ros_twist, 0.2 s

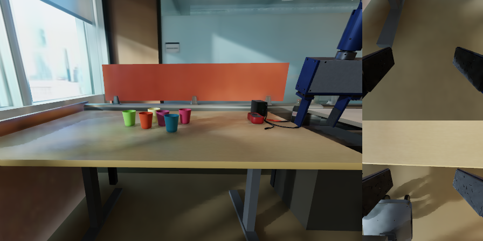R 575 -387 148, 28 1 -96, 0 -100 -1, 86. L 568 384 -513, 74 0 -67, 0 -100 -1, 86. Base. Head 0 13. Camera 99 0 268, 97 0 -24, -1 -100 0

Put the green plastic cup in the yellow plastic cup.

right_twist: {linear: {x: 0.011, y: 0.013, z: 0.031}, angular: {x: -0.01, y: 0.09, z: 0.04}}
right_gripper: {position: 0.086}
left_twist: {linear: {x: -0.007, y: 0.001, z: 0.012}, angular: {x: 0.00, y: 0.02, z: 0.00}}
left_gripper: {position: 0.086}
cmd_vel: {linear: {x: 0.000, y: 0.000}, angular: {z: 0.00}}
head: {pan: 0.00, tilt: 0.00}
